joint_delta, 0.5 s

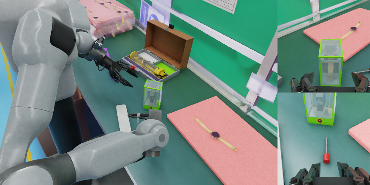R joints 74 -46 -130 114 12 -17 -51, 309 -260 39, 41 56 -72, 81 -58 1, 35. L joints -11 -46 95 -130 -70 0 -50, 335 -42 139, 59 -60 -54, -71 -70 0, 77. Camera -64 -776 793, 38 65 -66, 87 -50 0

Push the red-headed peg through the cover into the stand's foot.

R549480427483477488542496 L521429474597477486530500
